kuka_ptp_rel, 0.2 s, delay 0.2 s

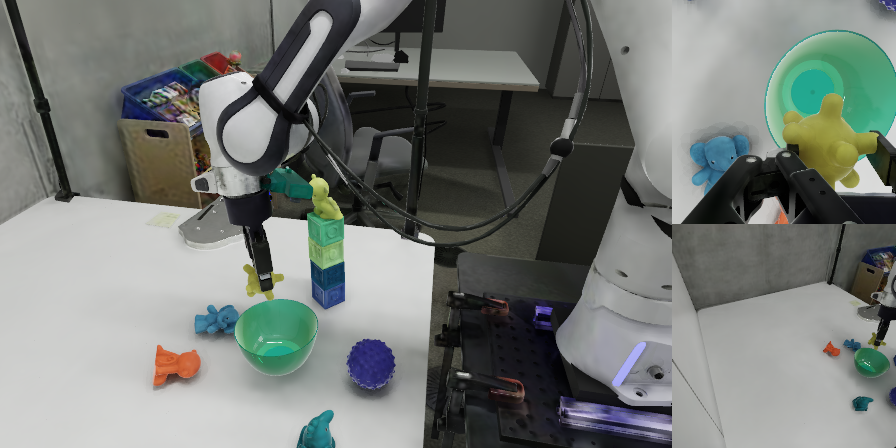R joints -23 33 14 -116 -4 137 -36, 551 -63 168, -15 12 -98, -49 85 18, 54. Camera 300 554 657, 17 -85 -50, -98 -19 0

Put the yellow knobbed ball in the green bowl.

PTP_REL {A1 0.23, A2 1.97, A3 -0.33, A4 0.41, A5 -0.43, A6 1.64, A7 0.17}
GRIP(24.8)
